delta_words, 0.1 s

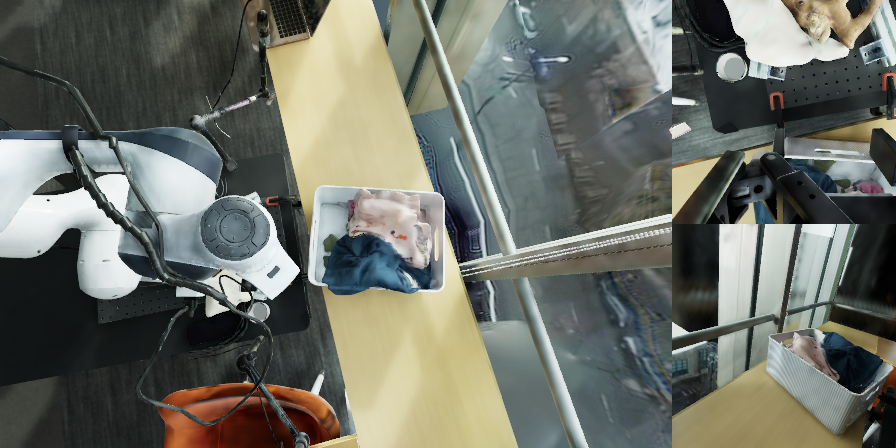R -172 671 73, -19 98 3, -2 -3 100, 64. Camera 1075, 0 98 20, 100 0 0

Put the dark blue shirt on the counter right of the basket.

R right 38 down 51 away 17 tipnear 8 cw 4 tipright 10 close 29
